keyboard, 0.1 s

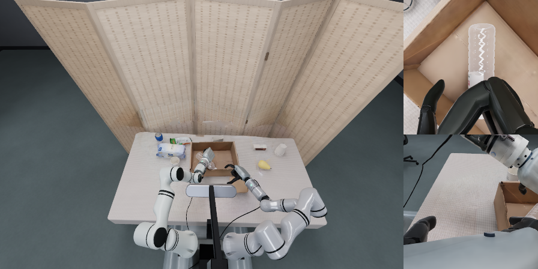R 154 1017 461, -90 44 -5, -6 0 100, 96, tips -4 80 138, -10 161 141, -18 80 87, -32 84 75, -49 86 65. L 11 1099 643, -18 97 16, 70 1 71, 75, tips 23 81 133, 41 144 145, 31 82 79, 47 86 69, 60 82 57. Camera 1229, -1 78 62, 100 1 0

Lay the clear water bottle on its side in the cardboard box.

R> z5 L> a3 r19 s8 z7
